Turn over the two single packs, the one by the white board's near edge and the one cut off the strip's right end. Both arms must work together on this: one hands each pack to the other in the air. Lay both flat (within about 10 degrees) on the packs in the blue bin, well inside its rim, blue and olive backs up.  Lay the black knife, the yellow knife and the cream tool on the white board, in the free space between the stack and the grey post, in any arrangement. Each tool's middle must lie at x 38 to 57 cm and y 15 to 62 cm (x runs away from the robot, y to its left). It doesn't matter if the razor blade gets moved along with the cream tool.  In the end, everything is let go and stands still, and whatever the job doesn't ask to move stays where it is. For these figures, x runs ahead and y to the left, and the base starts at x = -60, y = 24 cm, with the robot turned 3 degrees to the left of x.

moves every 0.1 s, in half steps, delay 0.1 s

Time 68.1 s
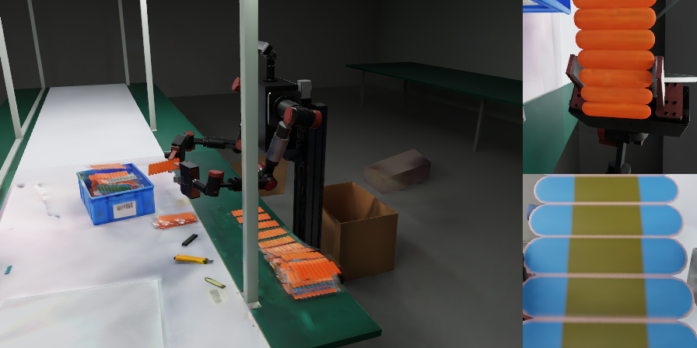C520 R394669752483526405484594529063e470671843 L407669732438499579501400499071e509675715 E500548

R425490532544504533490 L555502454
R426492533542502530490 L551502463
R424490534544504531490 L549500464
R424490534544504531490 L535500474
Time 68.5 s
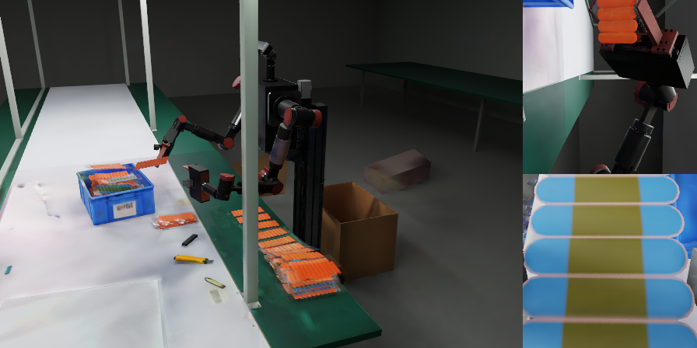C520 R378667759472550418465574557063e454668844 L418670722438499579501400499071e515678711 E500548

R425488532544504531490 L521500484
R423490532545504529490 L508500495
R426490533543504528490
R425490532542504530490
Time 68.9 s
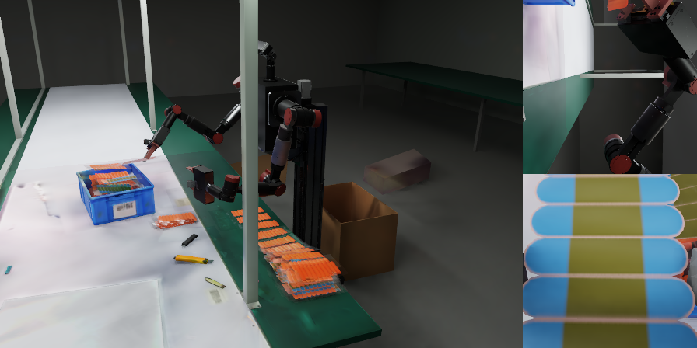C520 R362666765456566439454542578063e439660844 L422670719438499579501400499071e518678709 E500548

R425492532540504529490
R430500528534502523490
R434510523527502518490
R436526519519502513490
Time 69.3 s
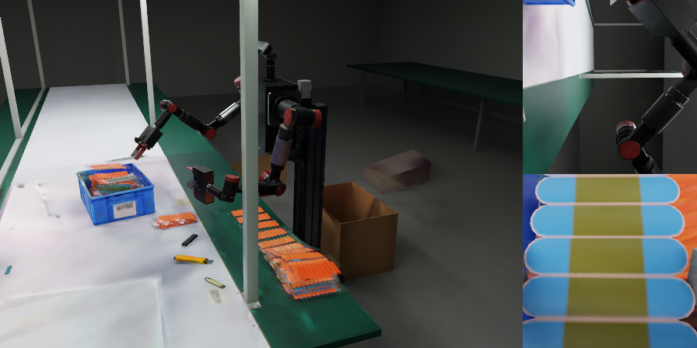C520 R348666772442571459451510587063e431654844 L422670719438499579501400499071e518678709 E500548

R439536516512502509490
R444542514505500504490
R445550510
R459546509e498496499
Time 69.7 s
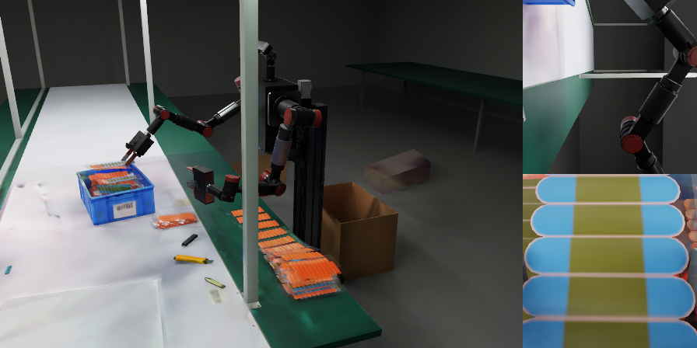C520 R335675775438571465451500587063e427651845 L422670719438499579500400499071e518678709 E500548

R472542507e502496494
R487534502
R496524501
R500516500
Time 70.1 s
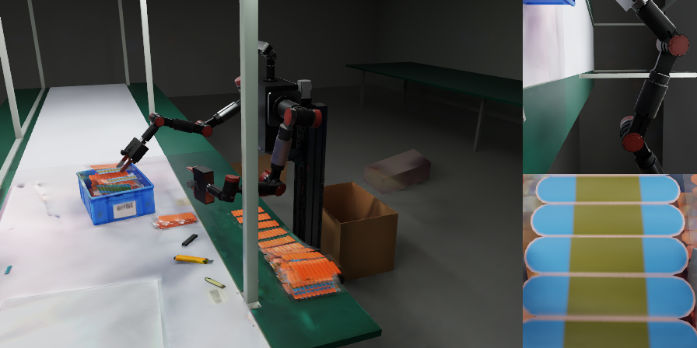C520 R329683777438571466451500587063e427651846 L422670719438499579500400499071e518678709 E500548

R500508500
hold
hold
hold
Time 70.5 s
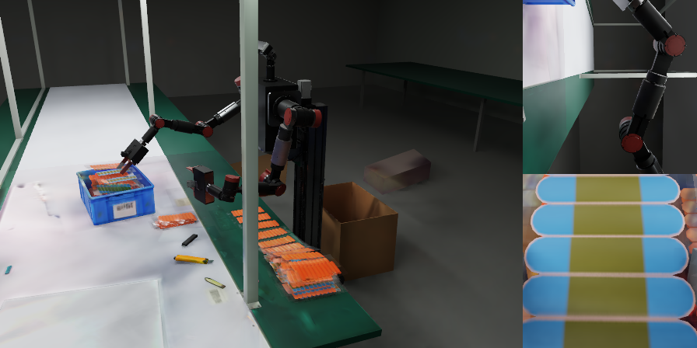C520 R329684776438570466451500587063e427652846 L422670719438499579500400499071e518678709 E500548

hold
R500500500500500500514
R500500500500500500509
R500500500500500500506
hold
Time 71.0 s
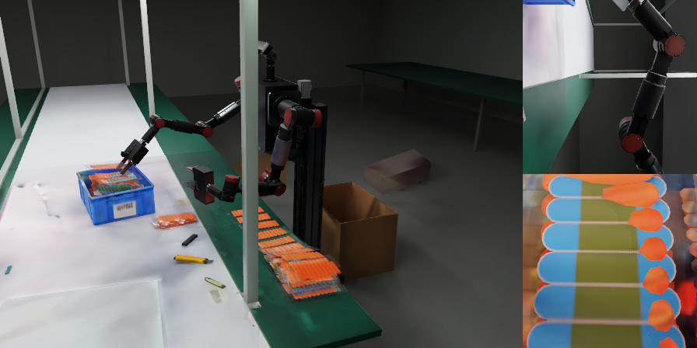C520 R329685776438570466451500587072e427652846 L422670719438499579500400499071e518678709 E500548

hold
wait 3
R504482501
R509468503
R525450520
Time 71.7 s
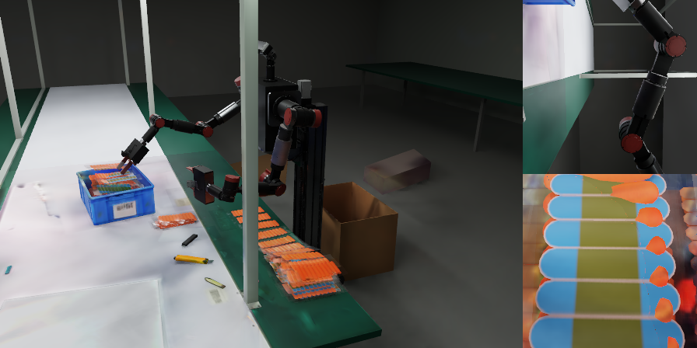C520 R329683777438571466451500587072e427652846 L422670719438499579500400499071e518678709 E500548

R537430534
R551430554
R559428572
R558434574
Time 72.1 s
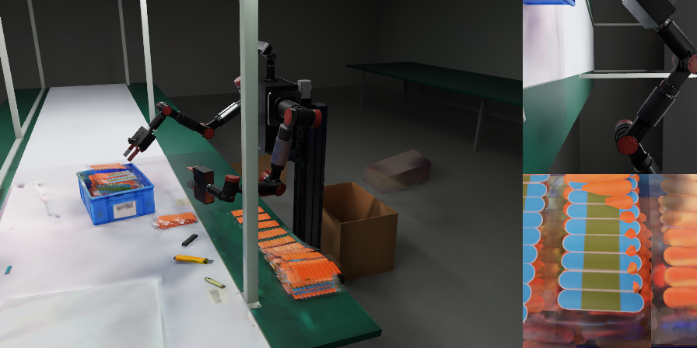C520 R339668785438570465451500587072e429655849 L422670719438499579500400499071e518678709 E500548

R556438569e509514510
R538458548e508506501
R523472525
R510486512
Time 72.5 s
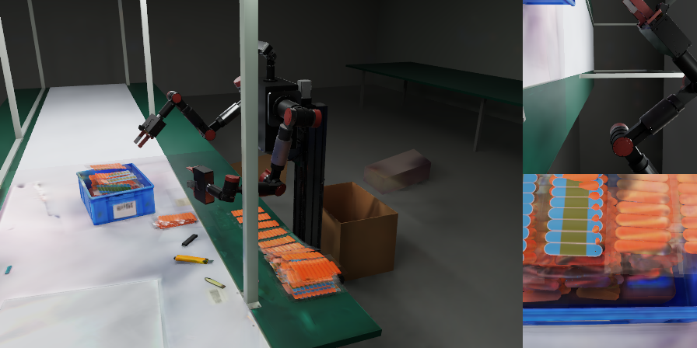C520 R348657798438570466452500587072e430658852 L422670719438499579500400499071e518678709 E500548

R503496503
hold
hold
hold
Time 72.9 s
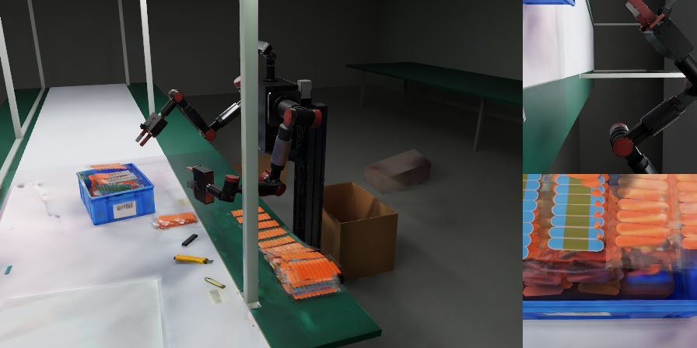C520 R349656798438570465451500587072e430658852 L422670719438499579500400499071e518678709 E500548

hold
hold
hold
hold
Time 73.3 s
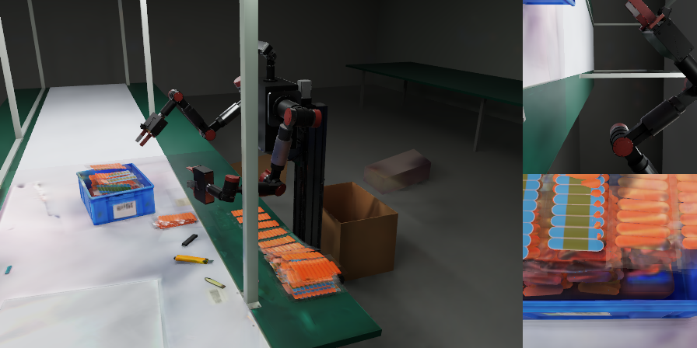C520 R349656798438570465451500587072e430658852 L422670719438499579500400499071e518678709 E500548

hold
hold
hold
hold
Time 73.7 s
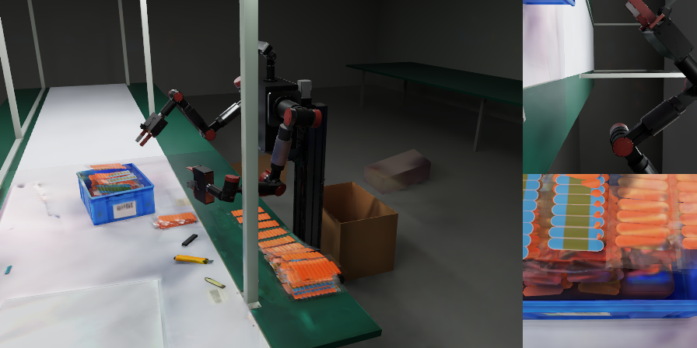C520 R349656798438570465451500587072e430658852 L422670719438499579500400499071e518678709 E500548

hold
hold
hold
hold
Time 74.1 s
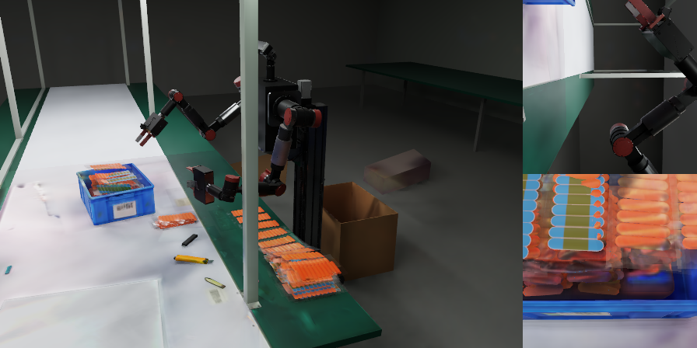C520 R349656798438570465451500587072e430658852 L422670719438499579500400499071e518678709 E500548

done
